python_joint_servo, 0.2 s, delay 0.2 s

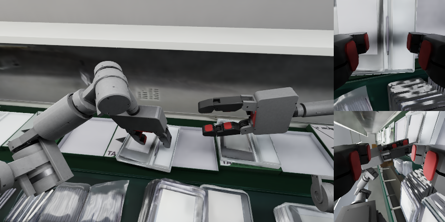R joints 144 -75 90 70 88 -97 -147, 567 -145 280, 12 96 -26, -3 -26 -97, 106. L joints -144 -105 149 -85 -31 105 -60, 593 53 109, 28 -18 -94, -28 -95 10, 104. Torso joints 533. Base. Head 0 42. Camera 135 1 715, 74 0 -67, -1 -100 0
right.servo_j([2.518, -1.301, 1.562, 1.217, 1.543, -1.694, -2.561])
right.gripper.move(0.106)
left.servo_j([-2.516, -1.836, 2.609, -1.487, -0.550, 1.838, -1.045])
left.gripper.move(0.104)
torso.move(0.533)
base.move(0.000, 0.000, 0.000)
head.move(0.000, 0.733)

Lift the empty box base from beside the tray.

left.servo_j([-2.558, -1.717, 2.527, -1.593, -0.672, 1.896, -0.843])
left.gripper.move(0.106)
head.move(0.000, 0.732)
